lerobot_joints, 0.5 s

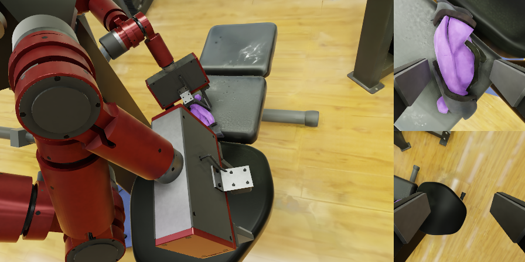R joints 130 -92 73 117 8 -139 -157, 342 -424 288, 30 1 -95, -2 -100 -2, 78. L joints -78 -120 152 -67 26 71 11, 260 -12 23, 15 -27 -95, -96 -27 -8, 78. Camera 381 -587 689, -15 59 -79, 96 -12 -27
{"right_j1.pos": 129.7, "right_j2.pos": -91.7, "right_j3.pos": 73.4, "right_j4.pos": 117.2, "right_j5.pos": 7.8, "right_j6.pos": -138.6, "right_j7.pos": -156.8, "right_grip.pos": 100, "left_j1.pos": -78.2, "left_j2.pos": -120.3, "left_j3.pos": 151.7, "left_j4.pos": -67.5, "left_j5.pos": 25.6, "left_j6.pos": 71.4, "left_j7.pos": 11.4, "left_grip.pos": 99}

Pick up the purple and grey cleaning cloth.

{"right_j1.pos": 129.7, "right_j2.pos": -91.7, "right_j3.pos": 73.4, "right_j4.pos": 117.2, "right_j5.pos": 7.8, "right_j6.pos": -138.6, "right_j7.pos": -156.8, "right_grip.pos": 100, "left_j1.pos": -78.2, "left_j2.pos": -120.4, "left_j3.pos": 151.7, "left_j4.pos": -67.5, "left_j5.pos": 25.6, "left_j6.pos": 71.4, "left_j7.pos": 11.5, "left_grip.pos": 0}
